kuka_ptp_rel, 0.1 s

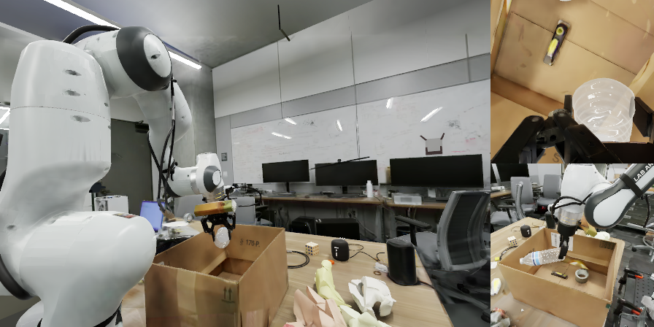R joints 28 2 -10 -138 -6 152 -10, 519 170 265, 23 2 -97, -58 81 -11, 58. Camera -91 -386 538, 82 57 3, 57 -82 -6

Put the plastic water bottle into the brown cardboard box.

PTP_REL {A1 -0.35, A2 1.48, A3 0.15, A4 -0.07, A5 1.33, A6 1.32, A7 -1.68}
GRIP(18.3)
